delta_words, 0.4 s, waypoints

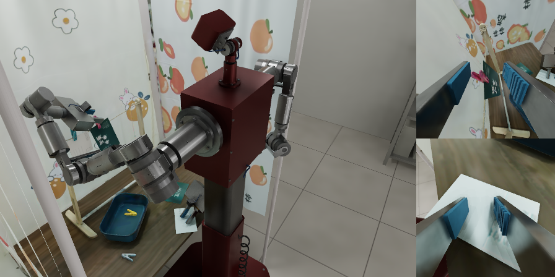R -101 1124 960, -56 72 -41, -59 0 81, 36. L -446 644 1067, 36 54 77, 72 36 -59, 46. Camera 1142, 0 58 82, 100 0 0

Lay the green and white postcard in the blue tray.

R left 8 down 1 near 19 ccw 5 close 1 L close 1
